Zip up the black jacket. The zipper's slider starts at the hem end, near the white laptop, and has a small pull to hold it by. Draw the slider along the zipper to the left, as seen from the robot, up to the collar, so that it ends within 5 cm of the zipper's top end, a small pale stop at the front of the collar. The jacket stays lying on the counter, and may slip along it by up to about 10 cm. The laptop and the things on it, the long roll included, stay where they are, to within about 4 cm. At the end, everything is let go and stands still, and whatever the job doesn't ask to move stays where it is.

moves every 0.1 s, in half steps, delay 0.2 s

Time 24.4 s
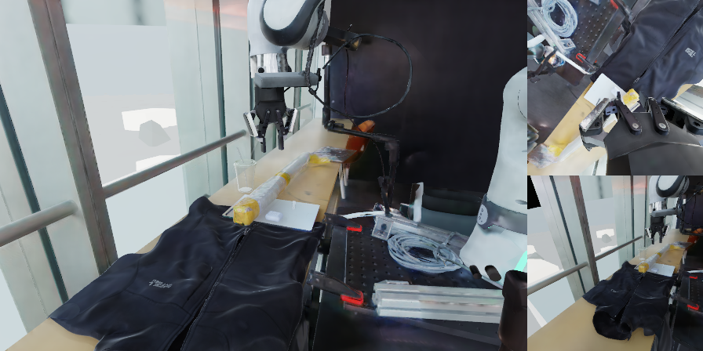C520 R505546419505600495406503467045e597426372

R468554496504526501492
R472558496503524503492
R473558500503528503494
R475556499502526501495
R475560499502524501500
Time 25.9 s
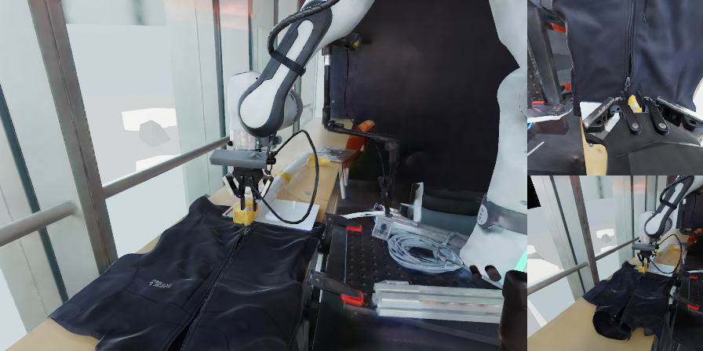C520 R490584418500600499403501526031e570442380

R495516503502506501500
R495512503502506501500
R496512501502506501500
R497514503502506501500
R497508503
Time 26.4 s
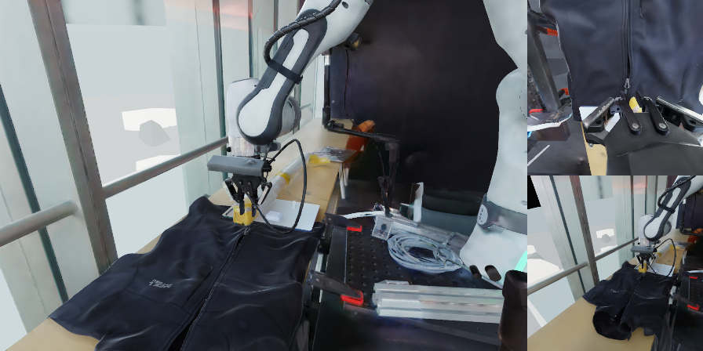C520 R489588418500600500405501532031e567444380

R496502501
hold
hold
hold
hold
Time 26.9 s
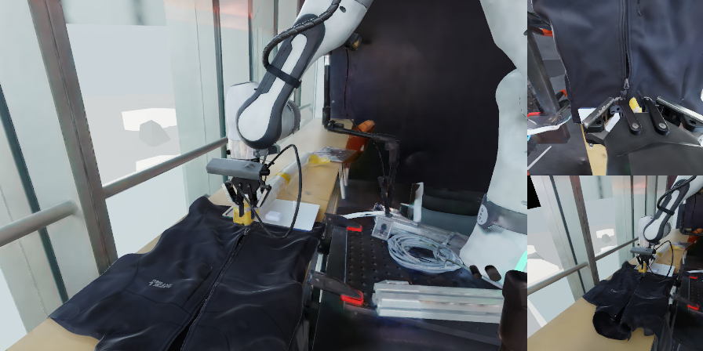C520 R489590418500600500406500534031e565445380

R501518498
R499532496
R497534495
R497524497
R499516498
R499518498
R497518497
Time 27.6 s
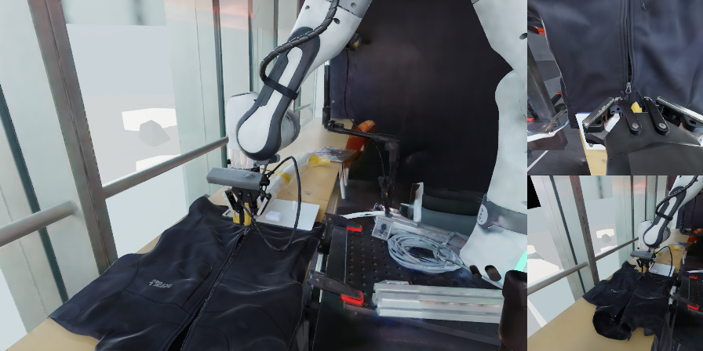C520 R489596417501600500406500534031e563448381

R496508499
R498508499
R500512500
R500516500
R498510499499500502469
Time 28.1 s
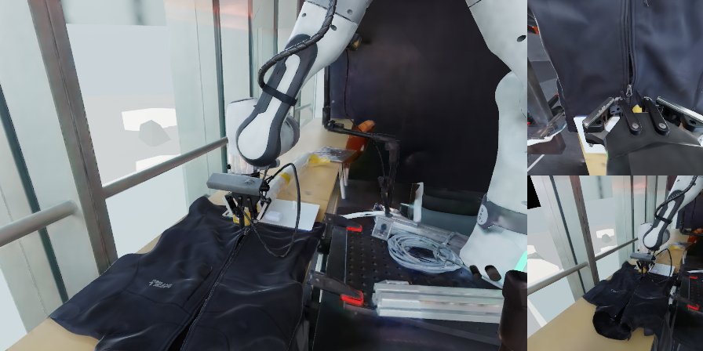C520 R489599417501600500406500534031e561450381

R496500499498500501469
R498498499498500501473
R500498500500498500483
R498498501500498500488
R498498501500498500488
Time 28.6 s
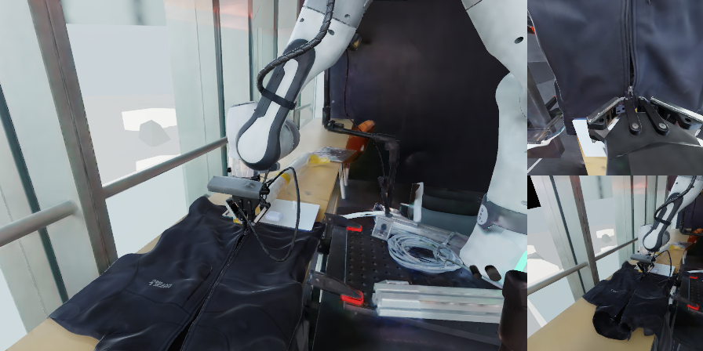C520 R489601417500600500406500534012e560451382

R499498502500500500488
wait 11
R496500486
R493500475
R486500450
R483500434
R479500426
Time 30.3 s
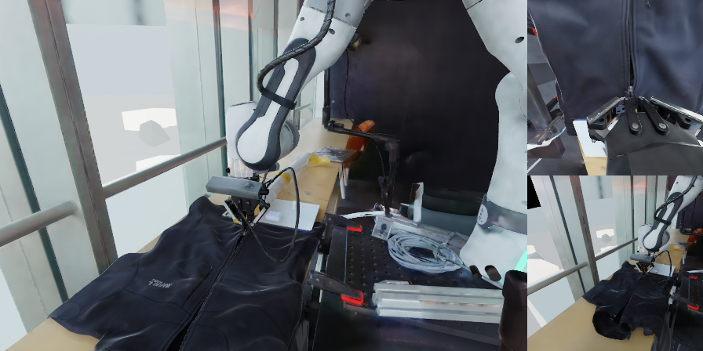C520 R488601415501600500406501534012e560451381

R481500427
R485500441
R485500439
R483500434
R483500438
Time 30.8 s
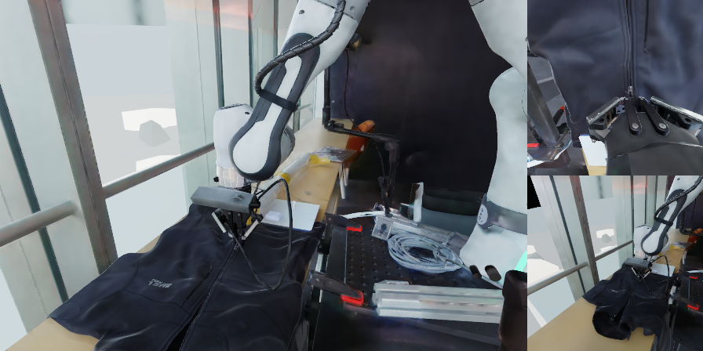C520 R484601398501600500406501534012e559451374

R483500438
R485500439
R485500441
R485502435
R484502436
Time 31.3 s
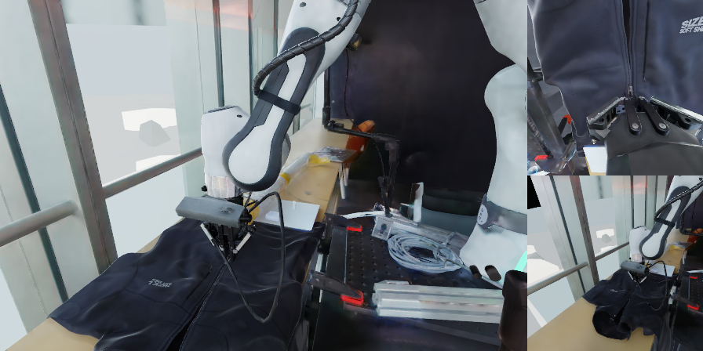C520 R480601383500600500406500534013e557451367

R485502441
R484502436
R486500437
R487500441
R486502437
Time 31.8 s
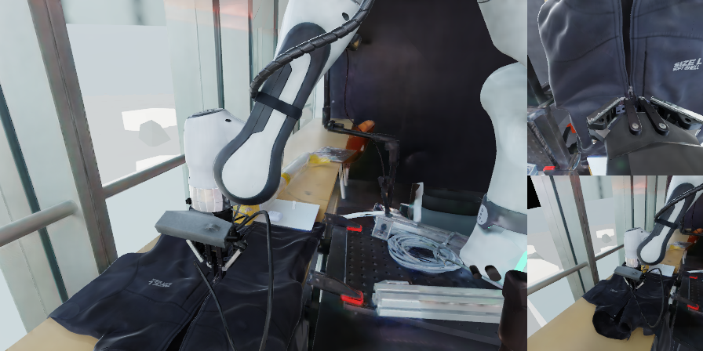C520 R476601368500600500406500534013e556452361

R486502437
R487502440
R486500437
R486502437
R487502440
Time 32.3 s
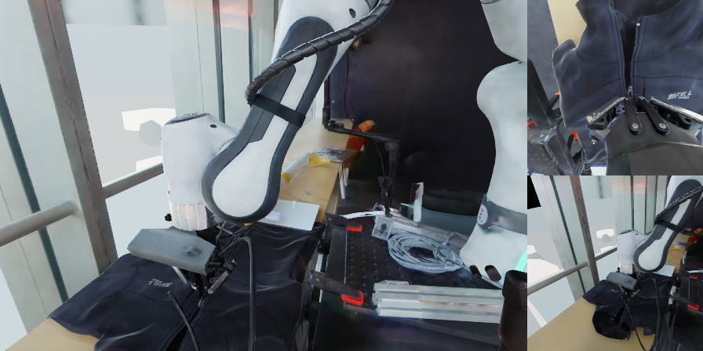C520 R471601352500600500406500534013e555454353

R488502442
R491502453
R491502455
R493502460
R497502476
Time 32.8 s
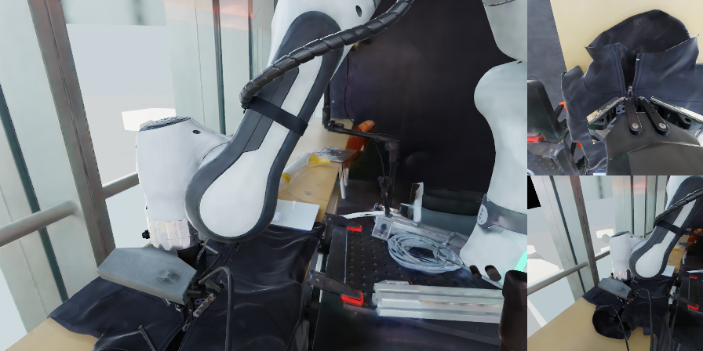C520 R468600340500600500406500534013e554456348

R500502481
R500504481
R500504479
R500504481
R501502484
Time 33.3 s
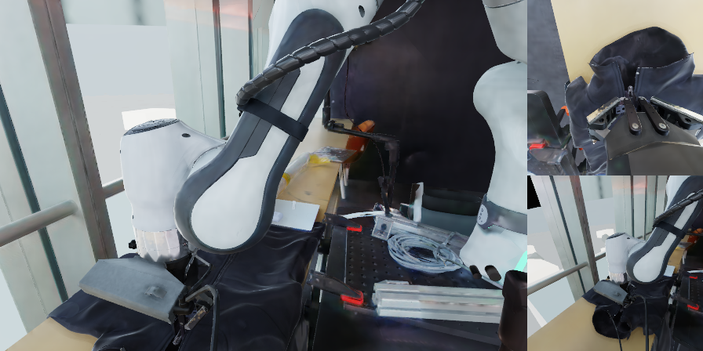C520 R466600334500600500406500534013e554458346

R500502481
R501502482
R502504488
R504504495
R505504497
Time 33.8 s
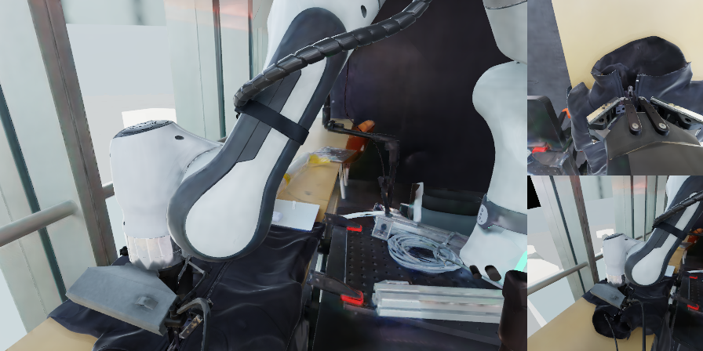C520 R465600331500600500406500534013e553459344

R505502497
R505502497
R505502497
R505502497
R502502499
hold
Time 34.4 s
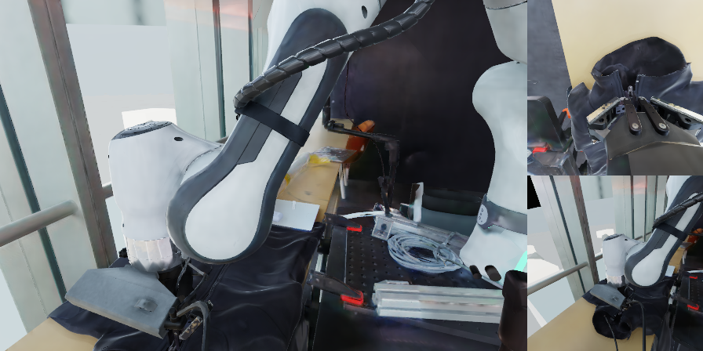C520 R465601330500600500406500534013e553459344

hold
hold
R502500499500500500517
R500500500500498500517
R500500500500500500517
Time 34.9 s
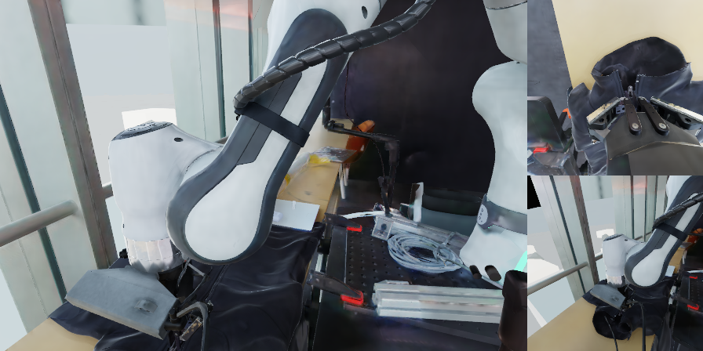C520 R465601330500600500406500534012e553459344

R499500502500500500507
hold
hold
hold
hold
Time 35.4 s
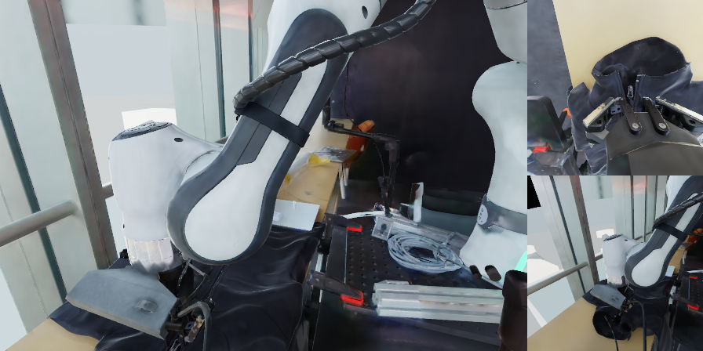C520 R466601330501600500406501534029e553459344

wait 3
R500474500500500500515
R500450500500500500515
R502412501500500500534
R504398501500500500524
R506406502500502500540
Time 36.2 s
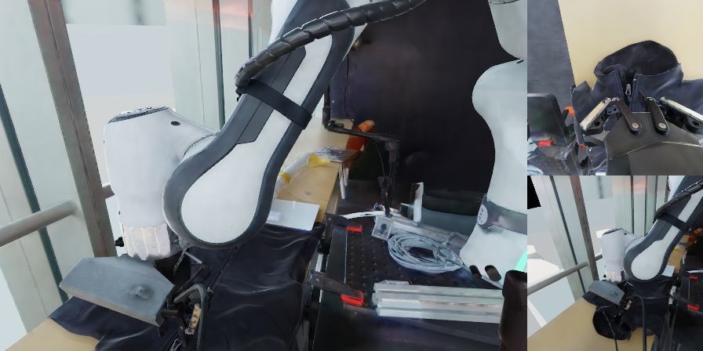C520 R465594330500600500406500533042e556455344

R506424502502502499537
R503466503502500501527
R502492501502500501518
R502508501500500500508
R498504499
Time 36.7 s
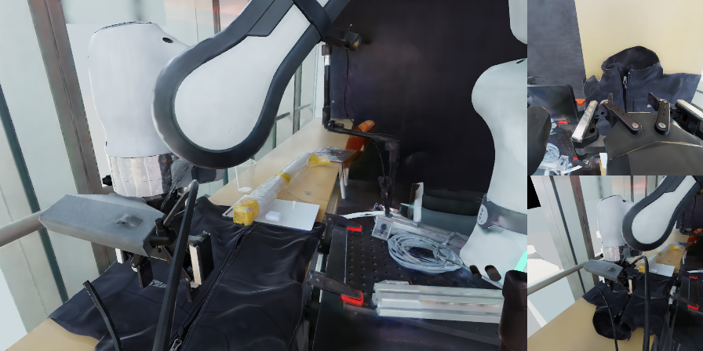C520 R466575330500600500406500534087e564445346

hold
hold
hold
hold
hold
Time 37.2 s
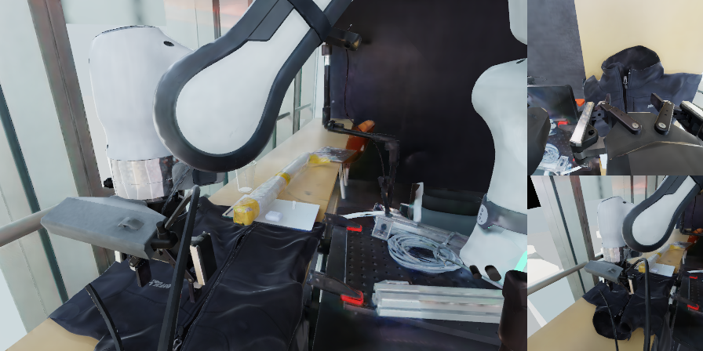C520 R465576330500600500406500534087e564446346

hold
hold
hold
hold
hold
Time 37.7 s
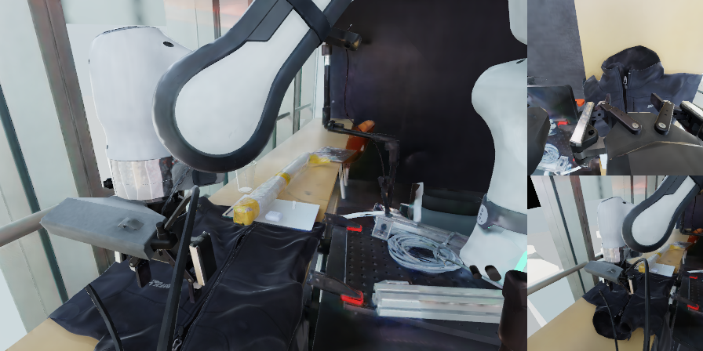C520 R465576330500600500406500534087e564446346

hold
hold
hold
hold
hold
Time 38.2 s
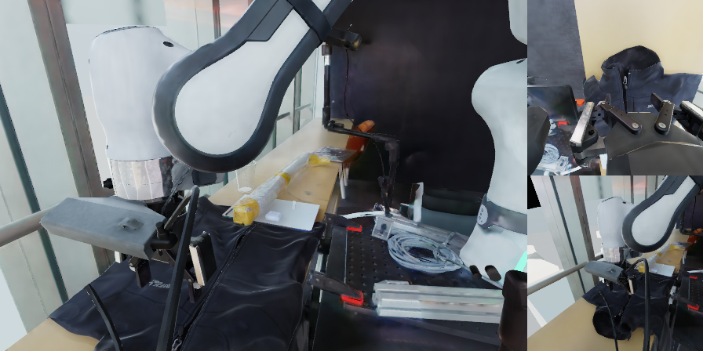C520 R465576330500600500406500534087e564446346

hold
hold
hold
hold
hold
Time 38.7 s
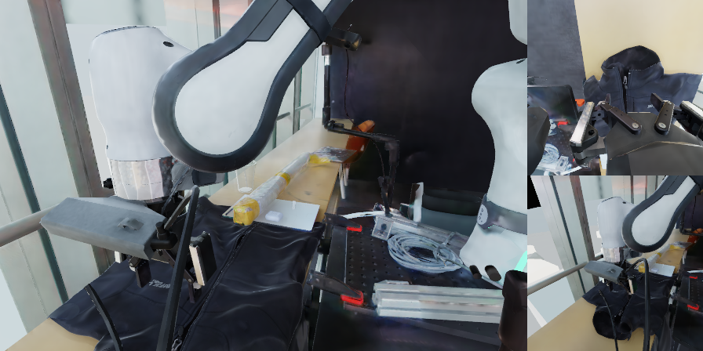C520 R465576330500600500406500534087e564446346

done
